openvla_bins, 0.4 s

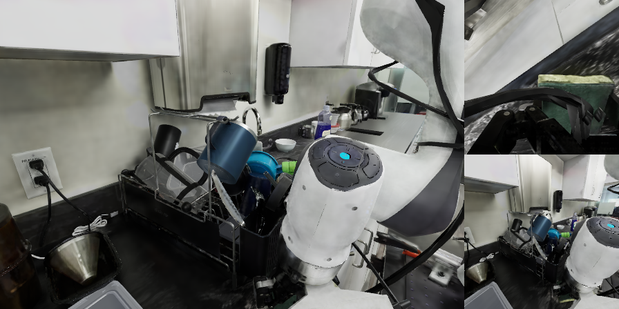R 104 285 422, -2 82 57, -99 6 -13, 66. Camera 570, -1 -94 -34

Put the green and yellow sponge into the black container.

142 112 106 128 128 128 74
